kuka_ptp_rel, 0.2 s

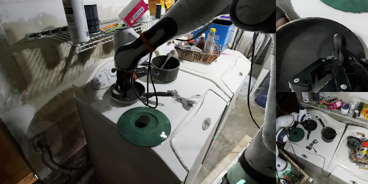R joints 6 20 11 -111 -5 133 17, 594 177 35, -1 2 -100, -7 100 2, 9. Camera 13 533 548, 64 -50 -58, -60 -80 2

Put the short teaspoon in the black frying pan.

PTP_REL {A1 0.01, A2 -0.01, A3 0.01, A4 -0.06, A5 0.00, A6 0.04, A7 0.03}
GRIP(0.2)
